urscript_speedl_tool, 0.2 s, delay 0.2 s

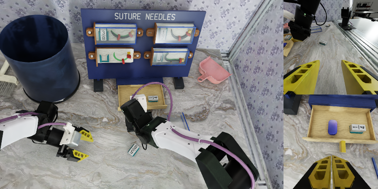R 69 802 376, -5 79 61, 99 -5 15, 0. L -104 770 236, 92 35 -17, -18 -1 -98, 48. Camera 841, 9 85 51, 99 -11 0

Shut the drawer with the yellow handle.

speedl(in_tool([0.001, 0.001, 0.110, -0.01, -0.08, -0.06]), a=5) # right
rq_move(255) # right
speedl(in_tool([0.000, 0.000, 0.000, 0.00, 0.00, 0.00]), a=5) # left
rq_move(126) # left
